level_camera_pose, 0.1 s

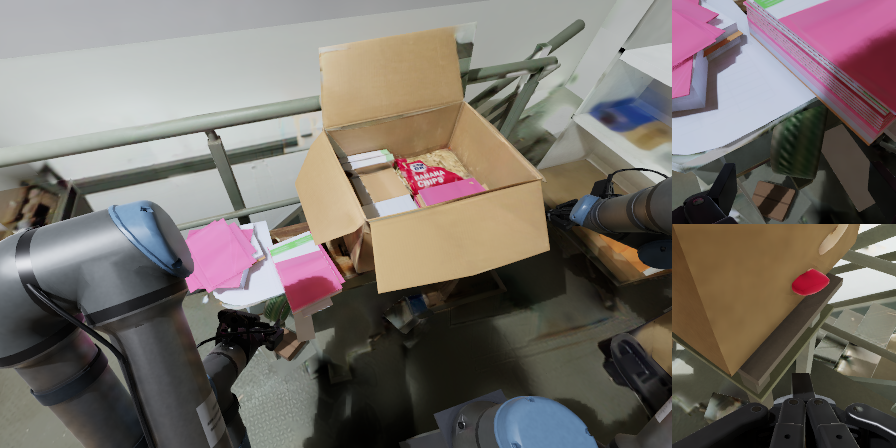R 635 742 597, -62 61 49, 62 1 78, 0. L -194 794 291, 15 67 73, 98 0 -20, 88. Camera 842, 0 80 60, 100 0 0
R659686399438561549562501578000 L452698323515567573598500480088

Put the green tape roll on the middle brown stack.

R659686399438562549562501578000 L451703326517565574598500478088
